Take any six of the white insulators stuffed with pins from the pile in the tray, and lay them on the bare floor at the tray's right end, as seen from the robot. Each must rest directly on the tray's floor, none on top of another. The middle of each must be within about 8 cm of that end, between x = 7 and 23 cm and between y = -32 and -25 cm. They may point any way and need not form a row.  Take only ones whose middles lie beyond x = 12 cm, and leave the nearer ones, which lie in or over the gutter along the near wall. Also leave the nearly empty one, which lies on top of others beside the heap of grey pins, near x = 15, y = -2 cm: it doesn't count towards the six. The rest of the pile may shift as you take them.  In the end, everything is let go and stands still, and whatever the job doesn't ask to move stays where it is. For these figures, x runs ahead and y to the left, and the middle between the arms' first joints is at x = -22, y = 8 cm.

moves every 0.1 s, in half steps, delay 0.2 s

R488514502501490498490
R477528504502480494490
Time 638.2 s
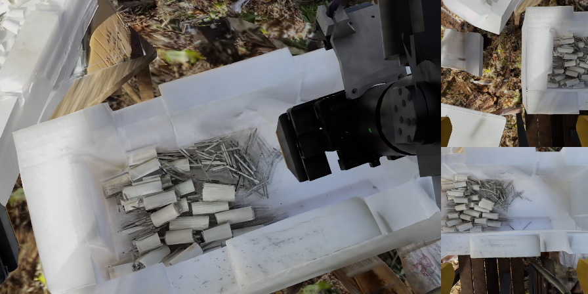C565 R531631318486590541594499534093 L440629287484588545594499535093

R463546507506466491486
R450548512513456490491
R446546515519450490486
R442542520523448490490
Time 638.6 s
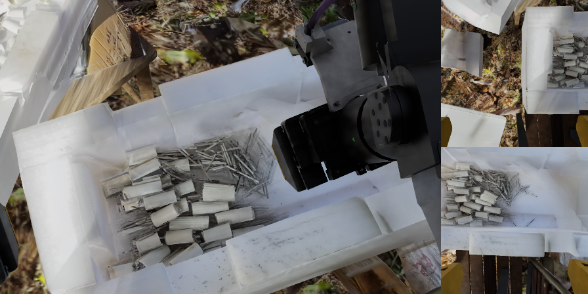C565 R528639318485593535590498543077 L440629287484588545594499535093

R442540522525446491486
R441540524525444493491
R440542525525444493486
R438542525525444493490
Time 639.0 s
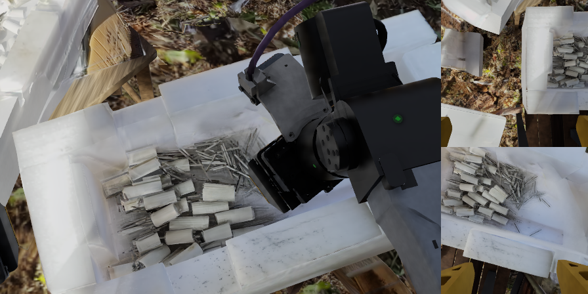C565 R520650318482593533576493564059 L440629287484588545594499535093

R434546525522442494486
R434548525520442493491
R433554527518442492486
R430560524516442493490
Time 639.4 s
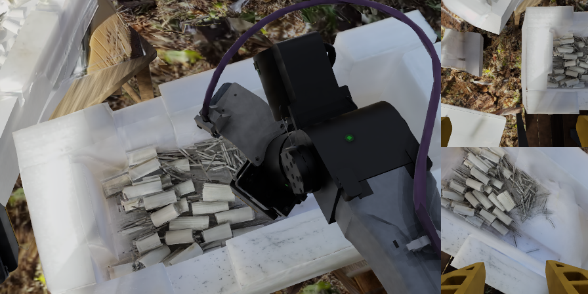C565 R512660319478592533556484581042 L440629287484588545594499535093

R431560522516442493492
R431560522516442493500
R430560519516440493500
R430562517515440495500
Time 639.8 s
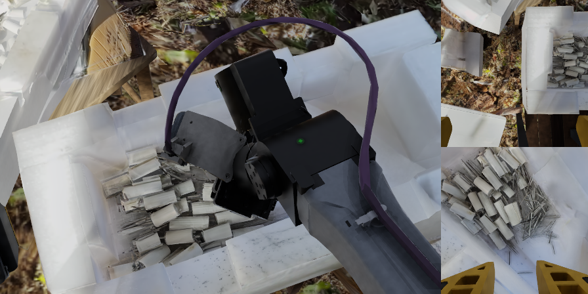C565 R505669321475592531535479591029 L440629287484588545594499535093

R434566514513440494500
R435566512513440494500
R439570508513440494500
R443572503513440494500
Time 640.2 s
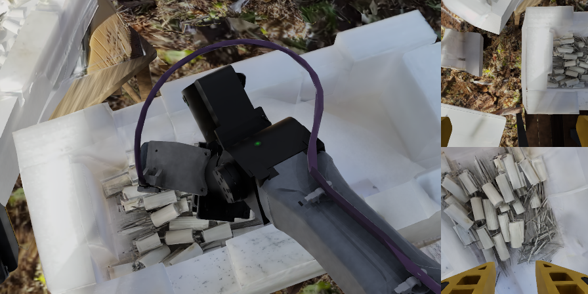C565 R496682323473592526505474596027 L440629287484588545594499535093

R458548502510456497500
R468544498510458497500
R476542495509460499500
R479550489507460499500
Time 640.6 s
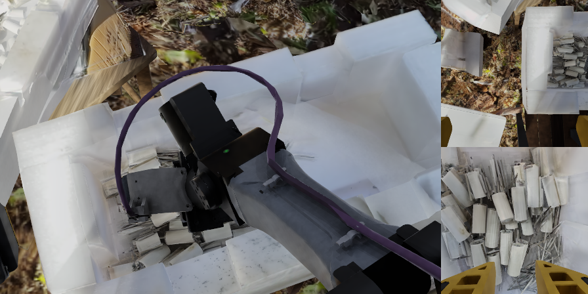C565 R490693324471593523480471594027 L440629287484588545594499535093

R483540489503470499500
R480532492504476501500
R478526495503482503500
R479530494501484503500
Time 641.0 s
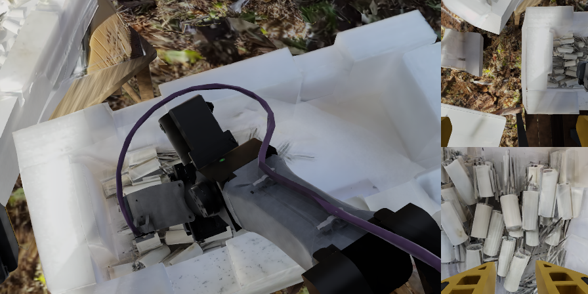C565 R490699323471593522466469589027 L440629287484588545594499535093

R482530491499486502500
R484526491499488502500
R483522493499490504500
R483524493499492504500
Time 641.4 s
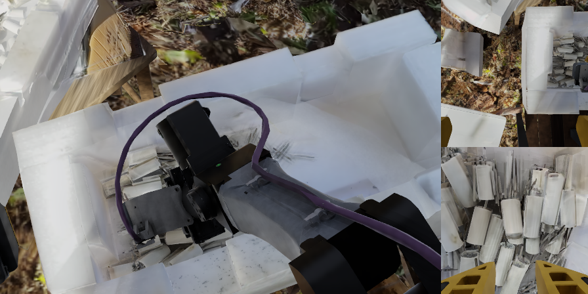C565 R488702323470593522462467587027 L440629287484588545594499535093

R483526493497492503500
R484522491497492503500
R486516492497492503500
R487508490497494503500
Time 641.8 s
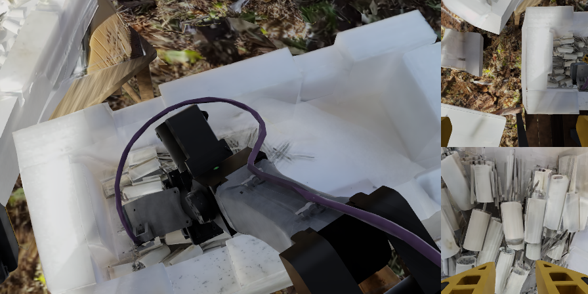C565 R488705324470593522461467586027 L440629287484588545594499535093

R487508490497494503500
R487508488497494503500
R489508489497494503500
R491506490497494503500
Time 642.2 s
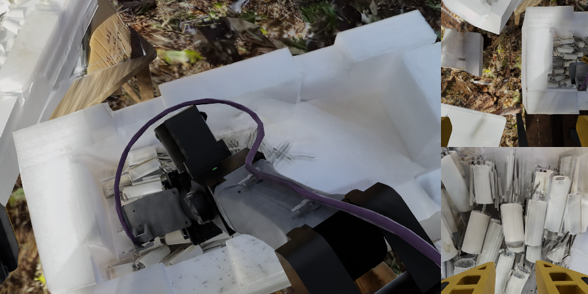C565 R487705324470593522461467586027 L440629287484588545594499535093

R494506493
R498504495
hold
hold
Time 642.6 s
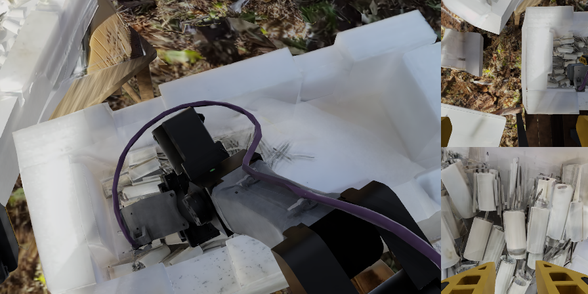C565 R486706323468592520459467585027 L440629287484588545594499535093

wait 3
R495508502
R490518504
R487526506
R488526508
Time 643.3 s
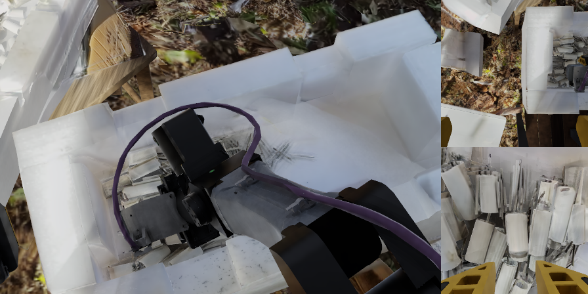C565 R486707322467593519458467585027 L440629287484588545594499535093

R488516513
R488512513
R490510515
R490508515
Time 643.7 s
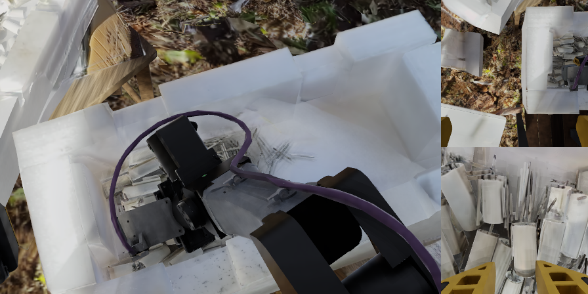C565 R484712322468593518457469585027 L440629287484588545594499535093

R492512514
R493512512
R496510509
R497504507
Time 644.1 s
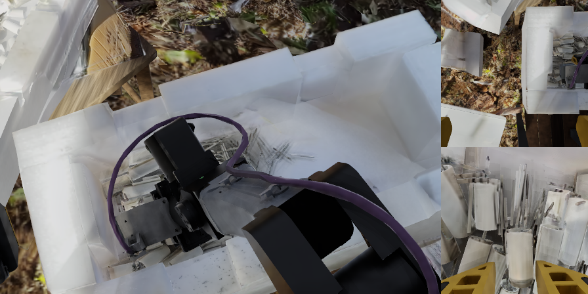C565 R483713323467592519457467584027 L440629287484588545594499535093

R498502506
R500502506
R500502506
R500502506
R500502506
R500502506
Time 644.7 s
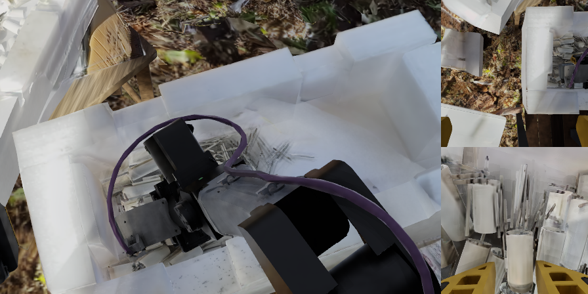C565 R482714323467592519457467584027 L440629287484588545594499535093

R501502503
hold
R504502501
R504502501
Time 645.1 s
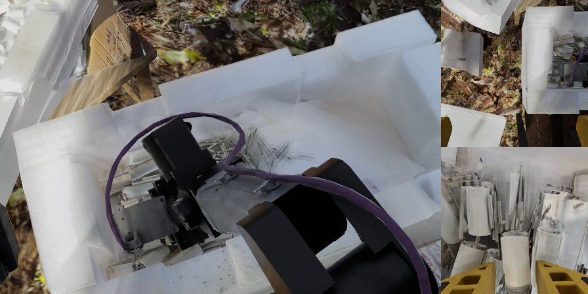C565 R482714324466592520458467585027 L440629287484588545594499535093

R504502501
R504502501
hold
R500500500501500498495
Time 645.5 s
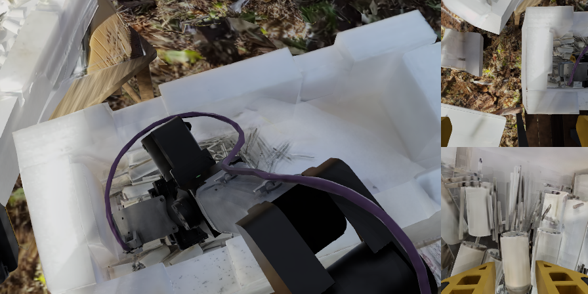C565 R482714324467592519458467585027 L440629287484588545594499535093

R500500500501500498495
R500500500501500498492
R501500498498500499492
R497490501501500503492
R497482503503498503495
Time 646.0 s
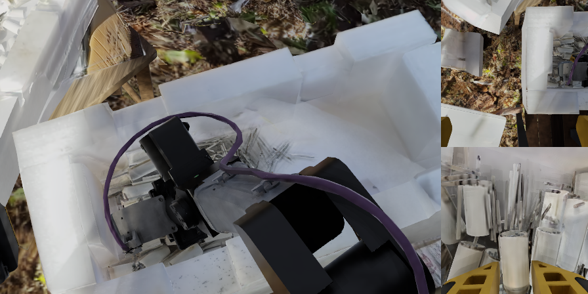C565 R482714324468593520458467585020 L440629287484588545594499535093

R497476503503500503495
R497468503503498503506
R497458501
R497448503
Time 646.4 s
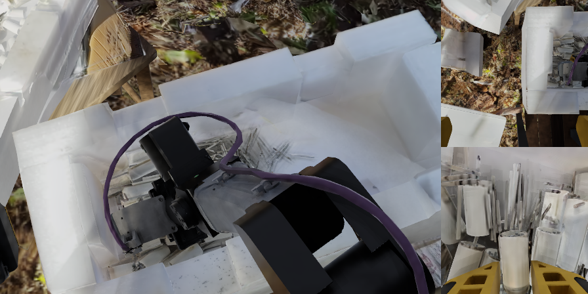C565 R482714324468593520458467585020 L440629287484588545594499535093

R500430504505506504500
R506412507507512503500
R524396514511526504500
R539390520514536503500
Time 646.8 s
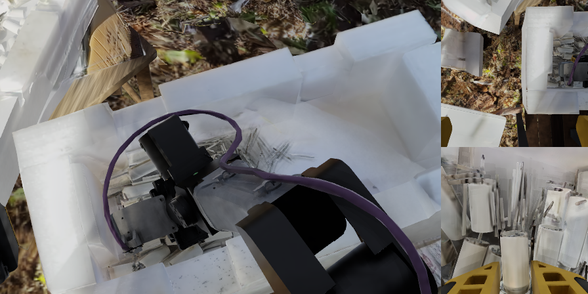C565 R482713324469593519458469585020 L440629287484588545594499535093

R563406525512544503500
R582426527511550500500
R573452521507540499500
R580468515505540498500
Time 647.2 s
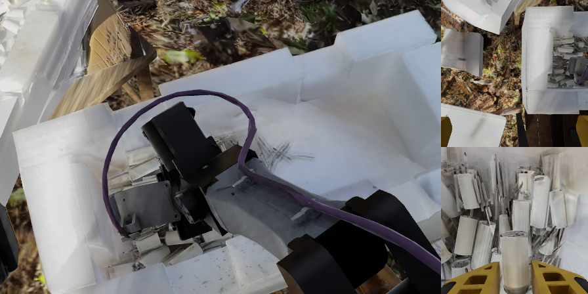C565 R487701326473592528472465589020 L440629287484588545594499535093

R585476515505542498500
R571474511506534500500
R577470518511538500500
R580470521513540501500
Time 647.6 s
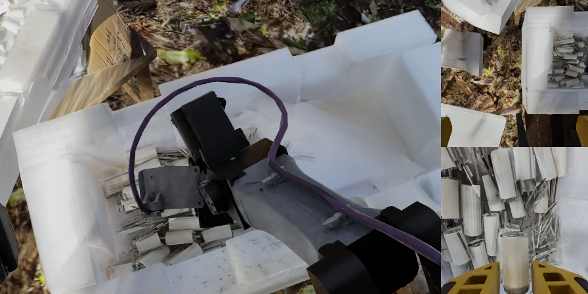C565 R498699329482593533489465593020 L440629287484588545594499535093

R569472517511534500500
R575470524513538499500
R576468524515540500500
R567470521514534502500
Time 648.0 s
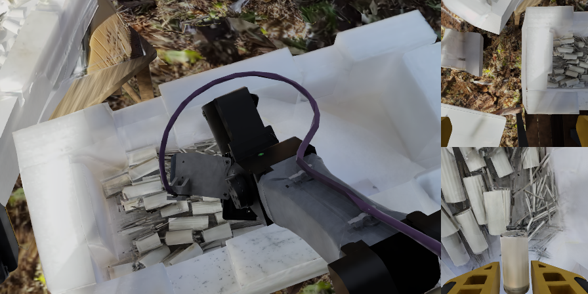C565 R508699332491593536505464593020 L440629287484588545594499535093

R574468526515538500500
R577468529517540500500
R565468526517534500500
R573468527518538499500
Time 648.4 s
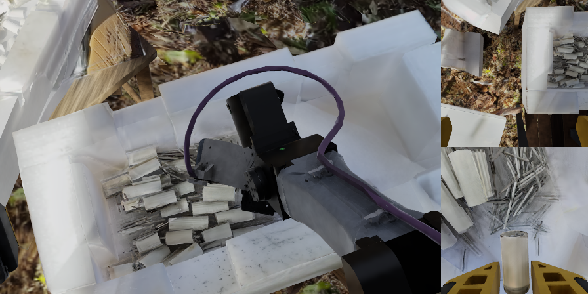C565 R518699334500592538520463591020 L440629287484588545594499535093

R577468529518540499500
R567470527517534500500
R573470532518538499500
R578470536519540497500
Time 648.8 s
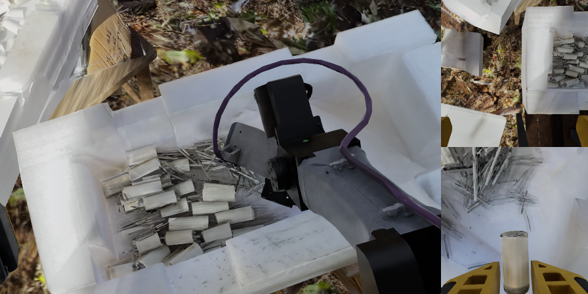C565 R529699337509592539535460585020 L440629287484588545594499535093

R564472534518534499500
R572472540519538497500
R577472544521540496500
R565472541519534497500
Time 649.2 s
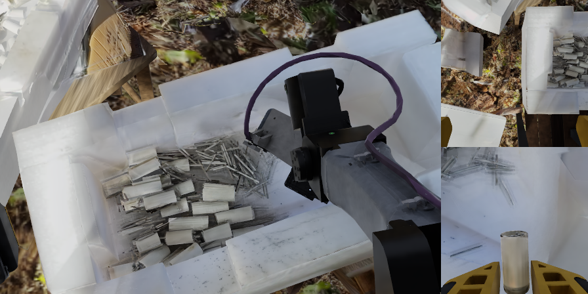C565 R539699338518590539548458577020 L440629287484588545594499535093

R573472543519538495500
R579472545521542496500
R569472539519536495500
R578480536519538495500
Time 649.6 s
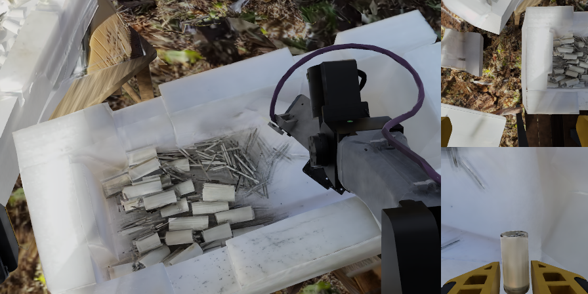C565 R548699342526589537560455566020 L440629287484588545594499535093

R581486535520542493500
R570486535519534495500
R562500527520536493500
R549506524520534493500
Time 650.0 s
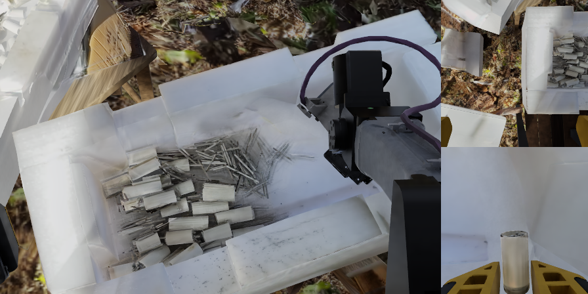C565 R558701344535588533570452554020 L440629287484588545594499535093

R545512522520534493500
R543510522519528495500
R540500525519522495500
R535496525519516495500
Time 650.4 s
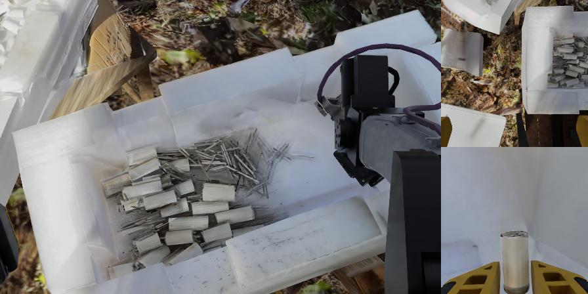C565 R563707344541587528575451543020 L440629287484588545594499535093

R530494523517512494500
R528492522517510494500
R527494519515508495500
R526496515513508494500
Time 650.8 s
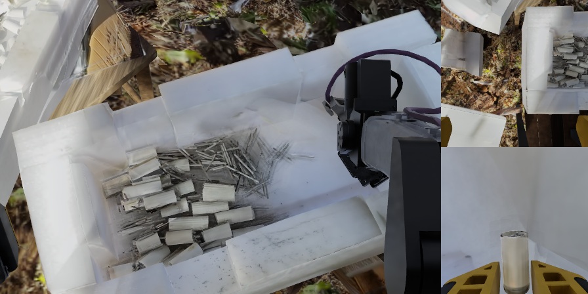C565 R565710345543586528577449538020 L440629287484588545594499535093

R527500513512508496500
R525496512512506496500
R524492510510506496500
R520488508510504496500
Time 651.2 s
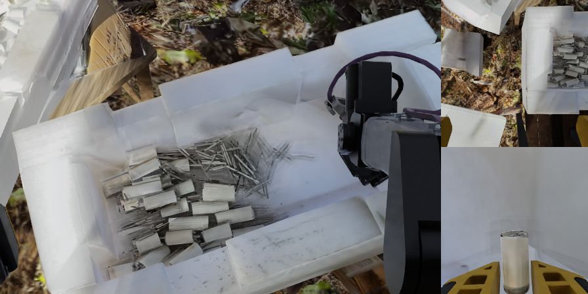C565 R566712346544585528578448536020 L440629287484588545594499535093

R517486507510504496500
R517486507508504497500
R517488505508504497500
R516488502508504497500
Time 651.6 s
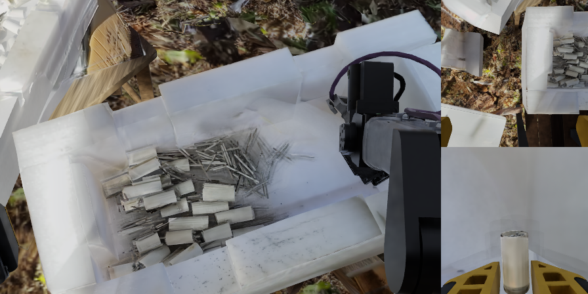C565 R567712347544585529578448535020 L440629287484588545594499535093

R512490503506502496500
R505488504
R501486507
R500488506
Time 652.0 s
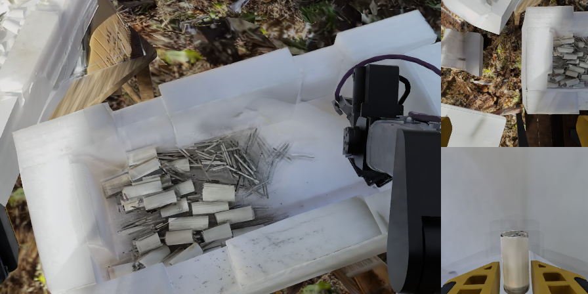C565 R569712346546584530578446532020 L440629287484588545594499535093

R500488506
R499488504
R499490504
R499490504
R499494502
